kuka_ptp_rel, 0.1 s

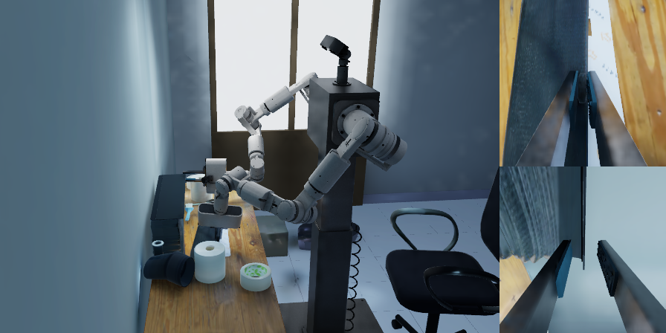R joints -36 83 -23 -76 -32 92 30, 595 -282 162, 99 -12 0, 0 1 100, 27. L joints -123 -97 145 -69 -40 68 47, 469 33 28, 4 -51 -86, -99 9 -10, 8. Camera 523 1713 928, -10 -93 -34, -99 11 0

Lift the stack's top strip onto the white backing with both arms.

R: GRIP(26.7)
L: PTP_REL {A1 -0.02, A2 0.31, A3 0.19, A4 -1.73, A5 0.14, A6 1.10, A7 -1.14}
L: GRIP(0.0)
